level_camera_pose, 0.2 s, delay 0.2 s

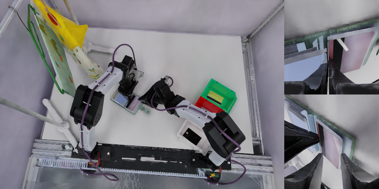R 2 928 246, -58 72 37, 60 69 -39, 24. L -71 948 261, 29 94 -20, 79 -35 -50, 0. Camera 966, 0 96 28, 100 0 0
R500732312442572537560569461024 L482737315529594480579465450000

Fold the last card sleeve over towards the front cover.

R500734313442572537560569461024 L481740314527594480579466449000
